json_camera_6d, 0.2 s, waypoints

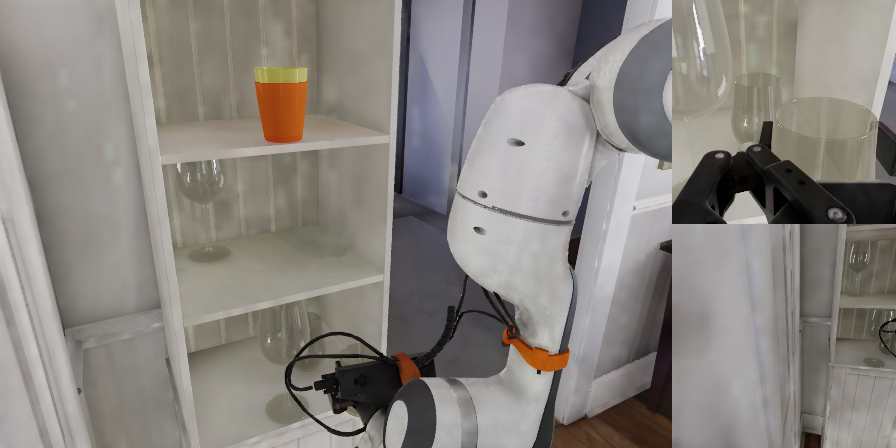R 41 236 802, -24 -26 93, 97 -11 22, 73. Camera 631, 0 -94 -35
{"arm": {"position": [0.041, 0.236, 0.802], "rotation": [-0.048, -0.959, -0.280, 0.969, -0.113, 0.219], "gripper": 0.073}}

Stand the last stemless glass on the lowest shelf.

{"arm": {"position": [0.017, 0.240, 0.852], "rotation": [-0.015, -0.952, -0.306, 0.971, -0.087, 0.223], "gripper": 0.033}}
